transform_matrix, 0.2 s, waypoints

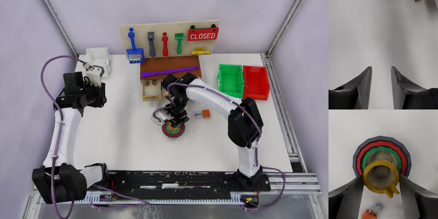R 238 -1 113, -33 34 -88, 73 68 -1, 55. L 311 308 201, 68 -18 -71, -26 -97 0, 28. Camera -166 14 957, 49 3 -87, 1 -100 -3
right matrix: -0.599 0.729 -0.331 0.238 0.645 0.685 0.340 -0.001 0.475 -0.010 -0.880 0.113; gripper: 0.055
left matrix: 0.683 -0.255 0.684 0.311 -0.179 -0.967 -0.182 0.308 0.708 0.002 -0.706 0.201; gripper: 0.028

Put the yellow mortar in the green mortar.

right matrix: -0.607 0.717 -0.342 0.236 0.620 0.697 0.360 0.003 0.497 0.006 -0.868 0.116; gripper: 0.038
left matrix: 0.684 -0.253 0.685 0.311 -0.173 -0.968 -0.184 0.308 0.709 0.007 -0.705 0.201
